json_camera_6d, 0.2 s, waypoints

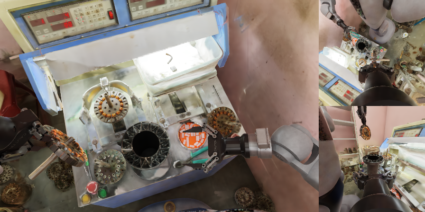R 70 127 692, -94 9 34, 7 -90 42, 100. L -220 71 451, 7 24 97, -69 72 -13, 13. Camera 832, 0 -43 -90
{"right": {"position": [0.070, 0.127, 0.692], "rotation": [-0.345, -0.419, -0.840, 0.068, -0.904, 0.423], "gripper": 0.100}, "left": {"position": [-0.220, 0.071, 0.451], "rotation": [0.724, 0.654, -0.220, -0.686, 0.716, -0.129], "gripper": 0.013}}

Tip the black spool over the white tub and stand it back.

{"right": {"position": [0.081, 0.125, 0.685], "rotation": [-0.342, -0.419, -0.841, 0.068, -0.904, 0.423], "gripper": 0.101}, "left": {"position": [-0.220, 0.071, 0.450], "rotation": [0.724, 0.654, -0.219, -0.686, 0.716, -0.129], "gripper": 0.000}}
